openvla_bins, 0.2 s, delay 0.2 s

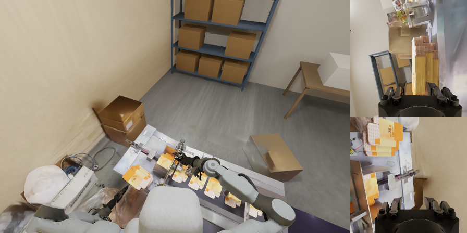R -3 282 1108, -70 -4 72, -41 -80 -44, 50. L -365 542 1188, 55 -50 67, -27 65 71, 45. Camera 1362, 1 -70 -71

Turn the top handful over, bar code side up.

122 128 134 132 128 124 143 129 128 128 128 129 128 128
